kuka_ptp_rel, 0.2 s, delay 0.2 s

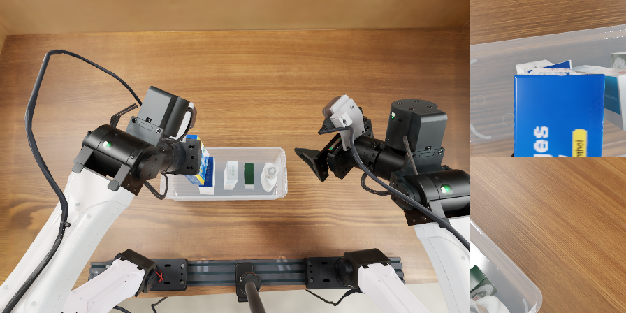R joints 7 58 57 -44 -29 -26, 270 -136 261, 56 55 -62, 70 -72 -1, 95. L joints -26 73 72 -68 3 -19, 244 123 222, 29 -21 -93, -14 -97 17, 25. Camera 61 30 788, 30 -1 -95, -1 -100 0

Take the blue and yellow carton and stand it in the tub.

R: PTP_REL {A1 -1.05, A2 0.33, A3 0.34, A4 -1.36, A5 0.20, A6 -0.67}
R: GRIP(95.5)
L: PTP_REL {A1 -1.72, A2 -0.37, A3 -0.54, A4 -0.75, A5 -3.40, A6 -2.11}
L: GRIP(21.9)
